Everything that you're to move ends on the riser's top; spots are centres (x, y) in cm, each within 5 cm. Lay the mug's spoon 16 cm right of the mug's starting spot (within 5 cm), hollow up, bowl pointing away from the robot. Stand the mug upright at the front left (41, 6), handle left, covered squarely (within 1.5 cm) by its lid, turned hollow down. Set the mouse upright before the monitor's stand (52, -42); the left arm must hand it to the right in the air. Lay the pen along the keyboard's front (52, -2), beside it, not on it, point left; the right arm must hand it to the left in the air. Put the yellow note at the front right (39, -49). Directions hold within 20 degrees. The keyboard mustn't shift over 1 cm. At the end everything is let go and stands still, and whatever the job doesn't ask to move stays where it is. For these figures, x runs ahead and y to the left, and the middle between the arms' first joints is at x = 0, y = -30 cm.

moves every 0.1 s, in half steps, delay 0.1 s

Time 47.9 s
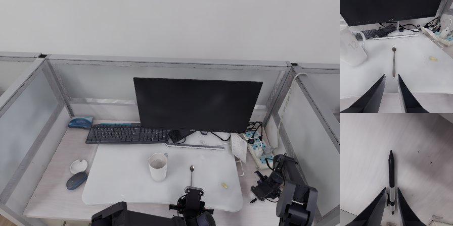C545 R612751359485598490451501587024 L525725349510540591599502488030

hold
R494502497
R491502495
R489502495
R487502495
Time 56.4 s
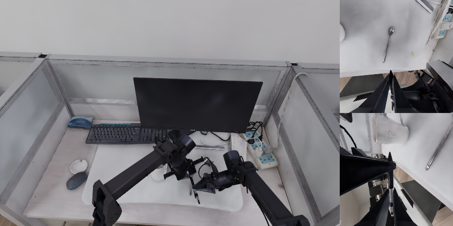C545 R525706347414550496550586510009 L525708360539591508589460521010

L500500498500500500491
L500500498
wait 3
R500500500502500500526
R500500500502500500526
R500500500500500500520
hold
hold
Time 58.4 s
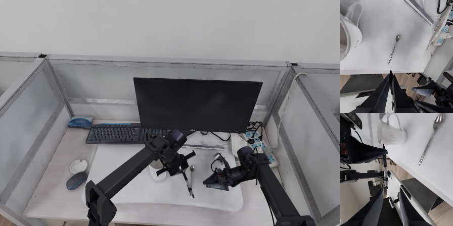C545 R537699347414550496549586511034 L514703365538592512586460532010

L434472534498476502491
L433472532498476502491
L435472532500474502491
L435472532500474502491
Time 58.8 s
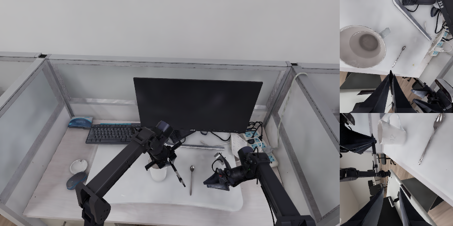C545 R537699347414550496549586511034 L501697372535592518580461545010

L436470536500474502491
L436470536500472500491
L438472538502470500491
L440474537502468500491
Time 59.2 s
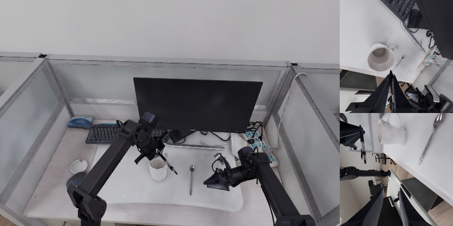C545 R537699347413550496549586510034 L489690379533591525570459558010

L445470543506466497491
L447472547506462497491
L446490551504460498491
L442508551502458498491
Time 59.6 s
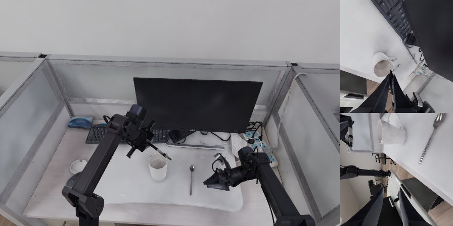C545 R537699347413550496549586510034 L479684387528589536554454571010

L442528551500462500491
L443540547498466500491
L446546541496472502491
L448548536496474502491
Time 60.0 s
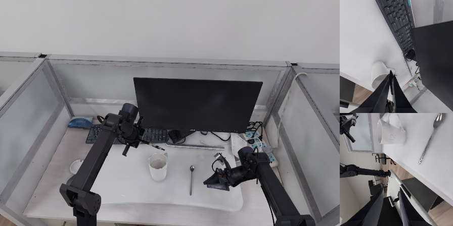C545 R537699347413550496549586510034 L468691395520590539537456582010

L450552534496478502491
L451558532494480503491
L451558532495480505491
L453564530493482505491
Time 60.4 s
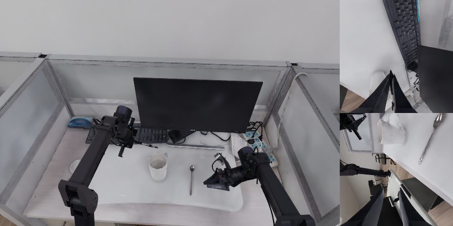C545 R537699347413550496549586510034 L459700400514591538526459588010

L453566528491482505491
L453566526491482505491
L453566526491482505491
L453566526491482505491
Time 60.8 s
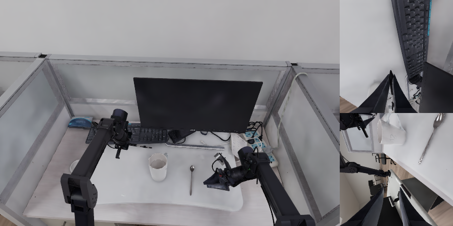C545 R537699347413550496549586510034 L450712405508594534517465592010

L453566526491482505491
L452566524491484505491
L462566523492486503491
L472560519494490503491
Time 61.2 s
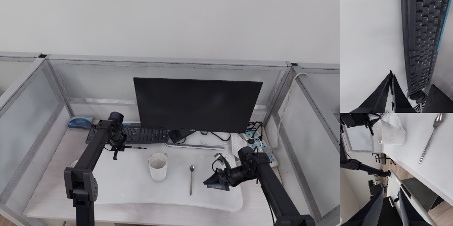C545 R537699347413550496549586510034 L442723409504596529508471595010

L482550516496494502491
L489530509
L493526507
L495530507
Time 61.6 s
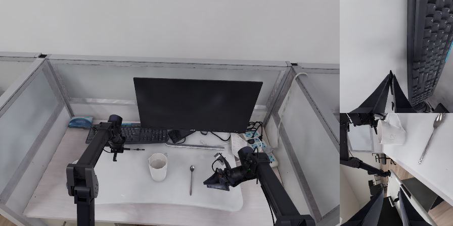C545 R537699347413550496549586510034 L441729411503596528506472596010

L495534509
L495530507
L495524505
L495522505
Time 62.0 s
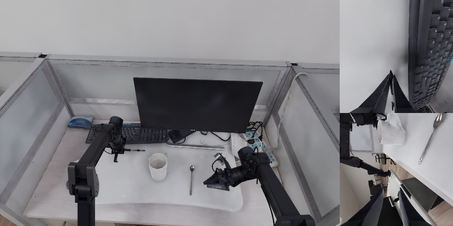C545 R537699347413550496549586510034 L441733412503596528506472596010

L495524505
L495526505
L496520502
L496514500
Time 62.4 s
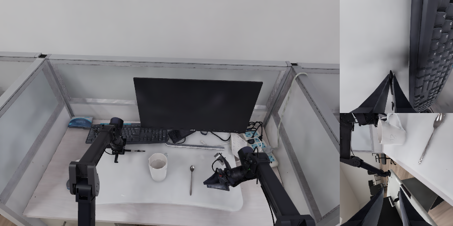C545 R537699347413550496549586510034 L441736413503596528506472596010

L496510498
L494510499
L496510498
L496508500
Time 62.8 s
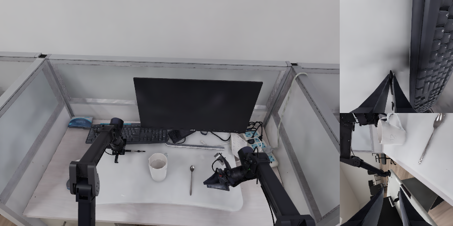C545 R537699347413550496549586510034 L441736413503596528506472596010

L496508500
L498504498
L498504500
L496504500
L498504498
L498504498
L498504498
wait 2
L498502500498498502523
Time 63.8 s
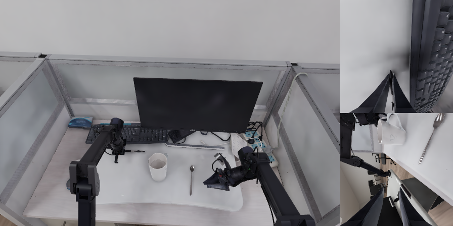C545 R537699347413550496549586510034 L440737413502596528506472596010

L498502500498498502523
L498504496498500502517
L498508486
L500508486494500501500
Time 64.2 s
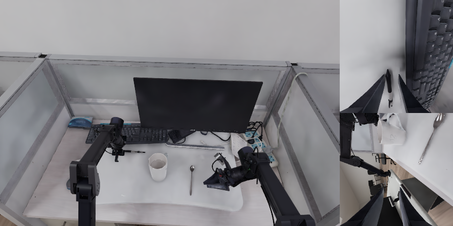C545 R537699347413550496549586510034 L440736415502595531505469595031

L500508486492500501500
L500508486492500501500
L500476482492500501500
L500444482
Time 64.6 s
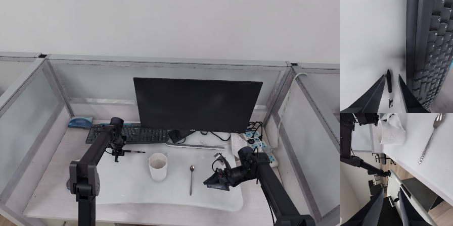C545 R537699347413550496549586510034 L440736413500596527505473596032

L481442478498492496500
L462446482503484492500
L445466474503476490500
L444478472503474488500
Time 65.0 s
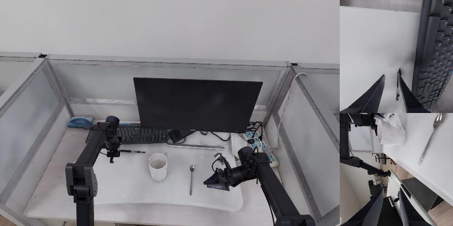C545 R537699347413550496549586510034 L432731405499598520496480598032

L449482476505474487505
L449482480507474487505
L447480480507474487512
L448480482507474489510
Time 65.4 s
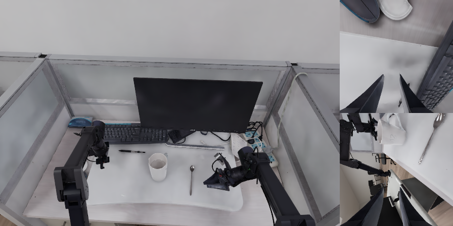C545 R537699347413550496549586510034 L420732397500599514478486596041

L447480480505474489519
L447480478505474489515
L445482476505474489519
L445484476503474490512
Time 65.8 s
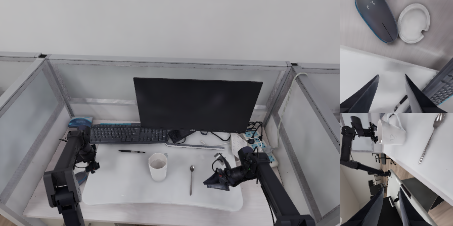C545 R537699347413550496549586510034 L407733389502599511460491591064

L445490478503474490512
L447494478503474490507
L445496478505474491507
L450496482505476493500
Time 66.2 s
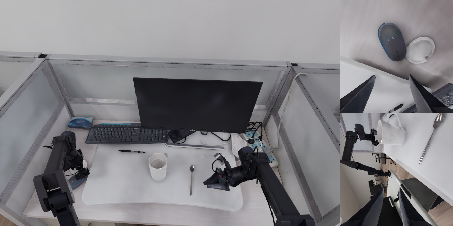C545 R537699347413550496549586510034 L396735381506600506445498583078

L467492496507484495500
L474490501509488495500
L476494501507488495500
L474494501507488495500
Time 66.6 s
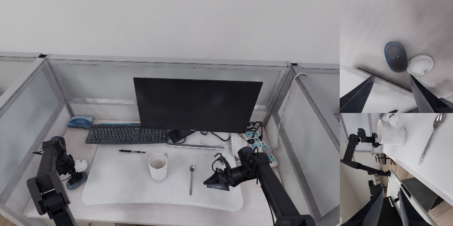C545 R537699347413550496549586510034 L389737377507600505437501577079

L478494503508490497500
L487494508508492497500
L489494511508494497500
L489492511508494497500
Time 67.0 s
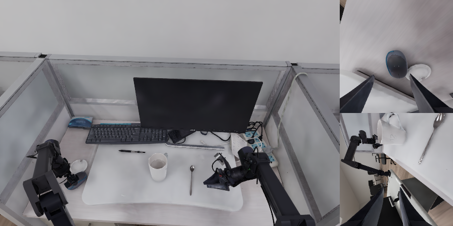C545 R537699347413550496549586510034 L386738374508600504433503574079

L487492512508494497500
L487490512510494499500
L487490512510494499500
L490490515510496499500
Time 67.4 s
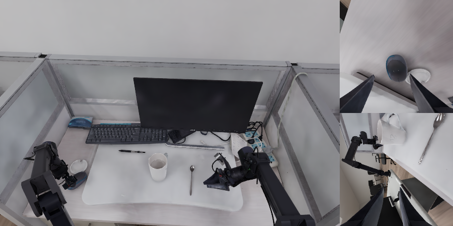C545 R537699347413550496549586510034 L383739372509600503430505571079

L494486519510498499500
L498486520510498499500
L498486520510500499500
L498486520510500501500
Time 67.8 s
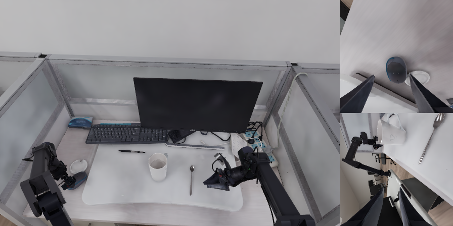C545 R537699347413550496549586510034 L383739372510599503429505571079

L498486520510500501500
L500488516508500501500
L499490512506500501500
L501492506
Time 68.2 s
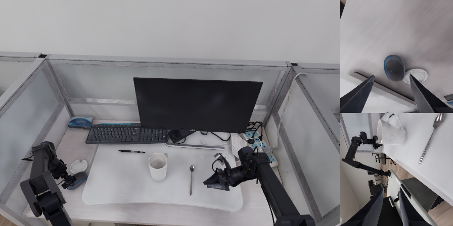C545 R537699347413550496549586510034 L382738374510599506429503571079

L500494504
hold
hold
hold
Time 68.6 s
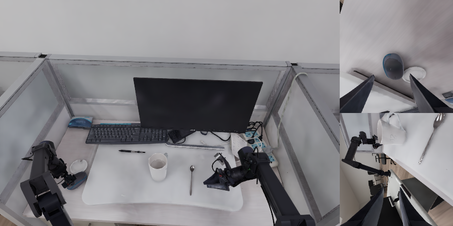C545 R537699347413550496549586510034 L382738374509599507429502571079

L502508502500490500500
L504514504500482500500
L507528505500480498500
L507538505500480500500
L505544505500488500500
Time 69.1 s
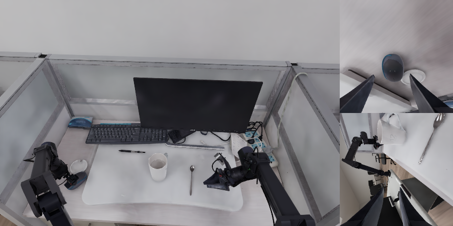C545 R537699347413550496549586510034 L383742375509599508422502562079

L502546504
L500540504
L500536502
L500530502
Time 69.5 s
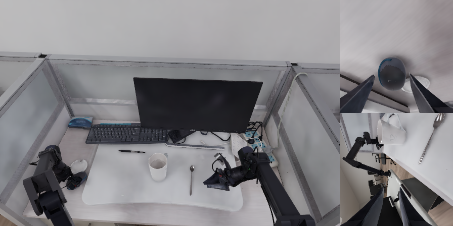C545 R537699347413550496549586510034 L384748376508599509420501561079

L502528500
L502520498
L500514498
L500508496498500500460
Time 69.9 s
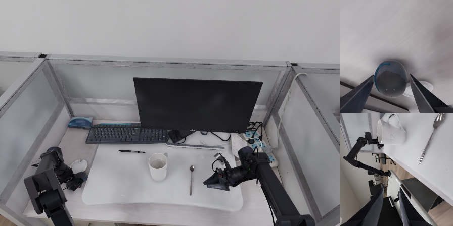C545 R537699347413550496549586510034 L384751377508599509421501561079

L500508496498500500460
L500508496498500500460
L500506496498500500460
L500506496498500500460
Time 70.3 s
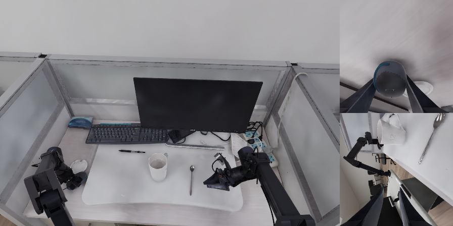C545 R537699347413550496549586510034 L384751377508599509421501561060

L500506496498500500460
L499486494
L499464494
L508444481
L513426476
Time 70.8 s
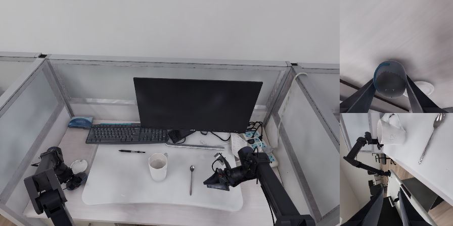C545 R537699347413550496549586510034 L385748375509599507421503561060

L515428474
L517440472
L513456476
L510464483
